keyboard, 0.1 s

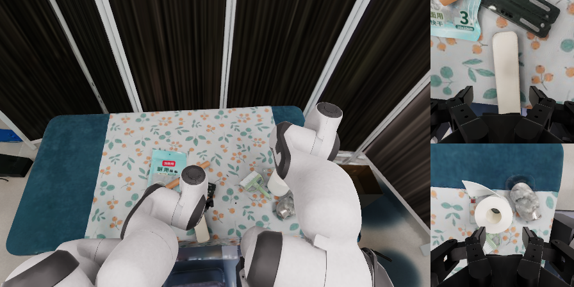R 331 852 462, 1 100 0, 14 0 -99, 52. L -52 985 334, -3 100 3, 98 2 18, 78. Camera 1104, 2 83 55, 100 -3 0

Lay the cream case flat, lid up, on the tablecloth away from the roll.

R> x1 L> f5
